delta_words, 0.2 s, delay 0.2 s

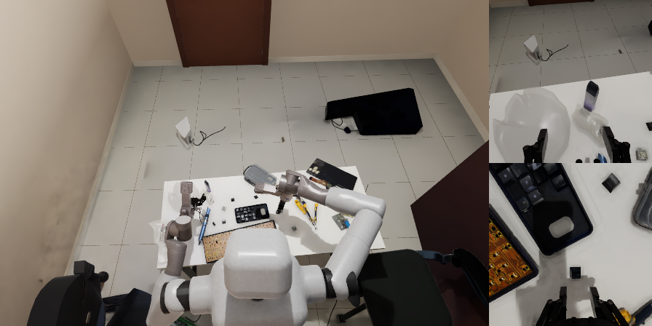R 145 1245 534, -5 100 1, 34 1 94, 29. L -265 1165 569, 3 57 82, 100 1 -4, 70. Camera 1296, -2 84 54, 100 2 0

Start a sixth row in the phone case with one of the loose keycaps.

R left 3 down 3 tipnear 1 ccw 4 tipright 3 close 1
